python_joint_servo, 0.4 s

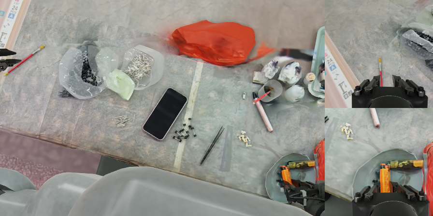R joints 20 -11 -114 119 65 -18 11, 202 -372 18, 29 13 -95, 40 -92 -1, 24. L joints 98 -23 -48 -82 -27 12 48, 348 520 79, 44 -34 -83, -62 -78 -1, 30. Camera 112 -6 1099, 19 5 -98, 26 -97 0
right.servo_j([0.342, -0.199, -1.987, 2.082, 1.134, -0.311, 0.184])
right.gripper.move(0.024)
left.servo_j([1.708, -0.402, -0.831, -1.429, -0.466, 0.216, 0.841])
left.gripper.move(0.030)

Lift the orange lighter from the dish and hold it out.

right.servo_j([0.351, -0.254, -1.908, 2.159, 1.120, -0.414, 0.169])
right.gripper.move(0.000)
left.servo_j([1.740, -0.290, -0.845, -1.604, -0.423, 0.216, 0.915])
left.gripper.move(0.047)
